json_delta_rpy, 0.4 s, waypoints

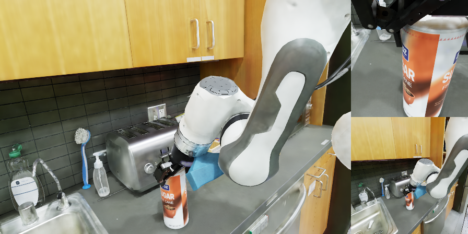R 459 139 147, 56 -7 -83, -10 -100 1, 86. Camera 26 480 481, 74 -62 -26, -66 -75 -8

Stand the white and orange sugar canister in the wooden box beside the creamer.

{"arm": {"position": {"x": 7.5, "y": 4.2, "z": 1.8}, "rotation": {"roll": 0.7, "pitch": 0.0, "yaw": 0.0}, "grip": 0.54}}
